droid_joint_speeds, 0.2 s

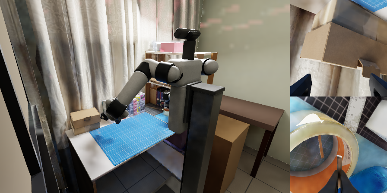R joints 9 33 -11 -108 -57 71 -49, 406 -391 71, 24 -44 -87, 50 -71 50, 3. L joints -6 57 -36 -113 -105 8 -48, 516 260 160, 79 24 -57, -42 88 -21, 61. Camera -440 664 679, 71 -62 -34, -66 -76 0

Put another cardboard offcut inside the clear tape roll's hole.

[0.05, -0.20, 0.16, 0.17, -0.06, -0.24, 0.07, 1.00, 0.00, 0.00, 0.00, 0.00, 0.00, 0.00, 0.00, 0.32]
